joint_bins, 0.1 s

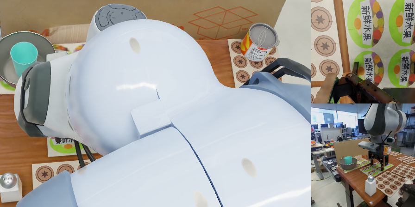R joints 34 34 -20 -126 25 156 82, 528 108 3, 0 -1 -100, 100 4 0, 85. Camera 159 196 861, 43 -20 -88, -8 -98 19

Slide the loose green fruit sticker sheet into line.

130 128 128 129 128 128 130 247
